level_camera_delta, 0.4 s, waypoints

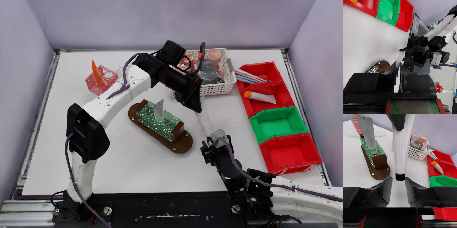R 135 807 377, -32 18 93, 91 -20 35, 38. L 91 713 453, 82 55 -18, 21 -57 -79, 10. Camera 946, 0 86 52, 100 0 0

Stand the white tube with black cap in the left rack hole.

R515496480498506500499 L443440507528489500490
